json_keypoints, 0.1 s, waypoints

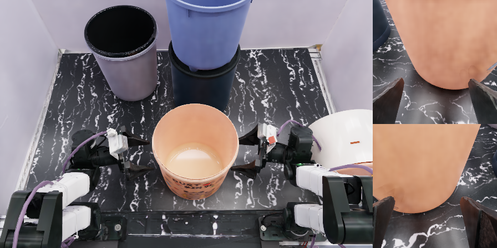R 207 -140 116, 18 98 -9, 98 -18 0, 86. L 199 140 123, 21 -97 -7, -98 -21 -1, 86. Camera -182 14 958, 51 0 -86, 1 -100 0
{"right": {"points": [185.3, -257.4, 126.2, 154.6, -130.2, 115.7, 259.1, -149.4, 115.5]}, "left": {"points": [174.2, 257.2, 131.5, 147.7, 129.1, 122.0, 251.1, 151.3, 123.2]}}

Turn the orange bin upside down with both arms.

{"right": {"points": [183.0, -256.2, 124.5, 148.9, -129.9, 115.7, 253.1, -145.9, 114.2]}, "left": {"points": [167.9, 257.0, 125.8, 141.2, 128.7, 117.2, 245.2, 151.4, 115.3]}}
